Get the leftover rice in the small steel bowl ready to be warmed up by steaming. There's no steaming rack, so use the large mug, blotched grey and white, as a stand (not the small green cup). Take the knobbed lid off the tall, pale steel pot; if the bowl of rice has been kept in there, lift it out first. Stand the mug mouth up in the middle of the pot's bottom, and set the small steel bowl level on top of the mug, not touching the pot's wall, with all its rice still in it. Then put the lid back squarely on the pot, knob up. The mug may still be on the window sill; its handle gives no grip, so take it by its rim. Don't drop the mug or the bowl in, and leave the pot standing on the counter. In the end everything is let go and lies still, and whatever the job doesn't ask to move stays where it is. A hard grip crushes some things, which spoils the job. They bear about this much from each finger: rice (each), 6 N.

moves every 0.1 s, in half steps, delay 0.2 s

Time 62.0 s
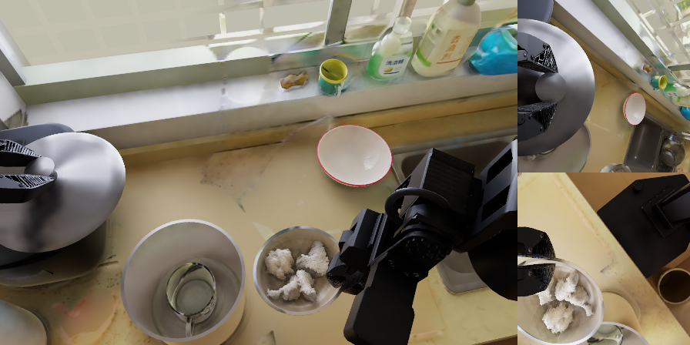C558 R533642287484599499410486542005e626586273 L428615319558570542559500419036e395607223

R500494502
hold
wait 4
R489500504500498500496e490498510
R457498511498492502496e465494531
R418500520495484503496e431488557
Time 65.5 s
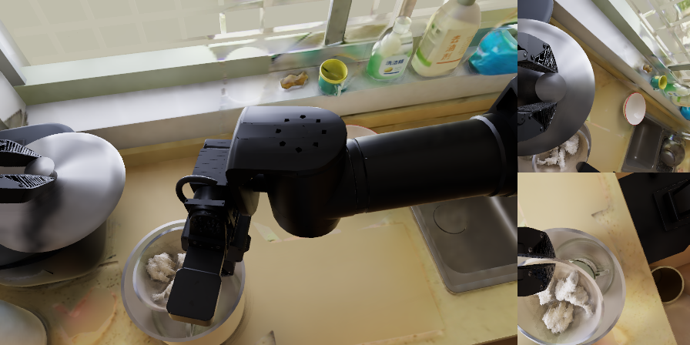C558 R485652294488599494402489515005e578576293 L428615319558570542559500419036e395607223

R503532496
R502532498
R500532498
R500532498
R502530498
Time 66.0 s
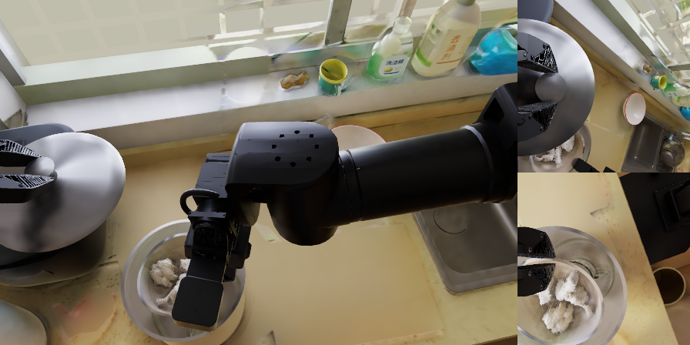C558 R485659294488599494402489515005e577578294 L428615319558570542559500419036e395607223

R502522498
R500520498
R500520498
R500520498
R500518498
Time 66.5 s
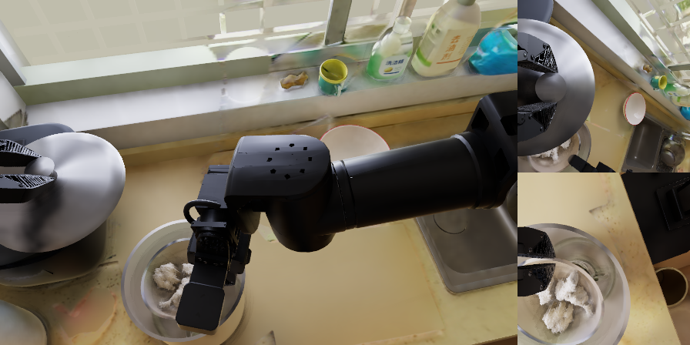C558 R485664294488599494402489515005e577581294 L428615319558570542559500419036e395607223

R500518498
R500516498
R500514498
R500514498
R500514498
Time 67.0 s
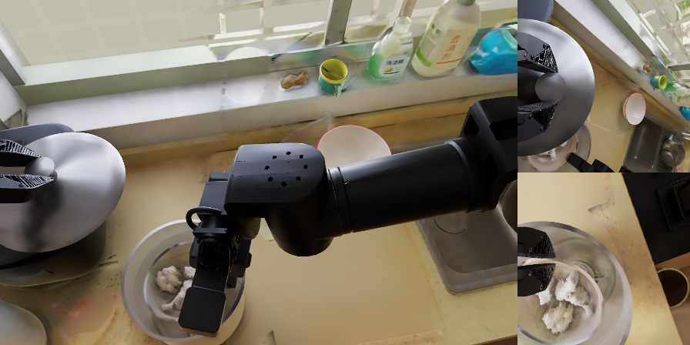C558 R485668294488599494402489515005e576583294 L428615319558570542559500419036e395607223

R501512496
R500510498
R500510498
R500512498
R500512498
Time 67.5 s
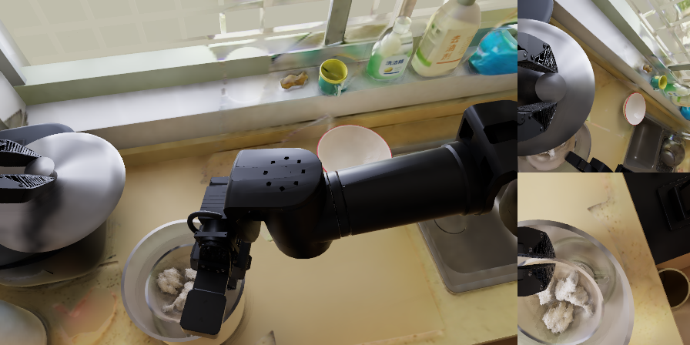C558 R485671294488599494402489515005e576584294 L428615319558570542559500419036e395607223

R500510498
R500510498
R500512498
R501512496
R503512496
